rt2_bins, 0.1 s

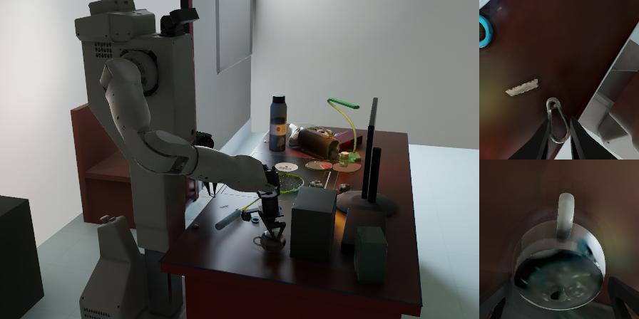R 550 -168 66, 10 5 -99, -52 86 -1, 84. L 202 94 58, 22 -27 -94, -83 -55 -4, 18. Camera 963 -1655 905, -32 88 -34, 94 34 0

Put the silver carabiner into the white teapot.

0 129 128 128 129 128 128 19 128 128 128 128 128 128 222
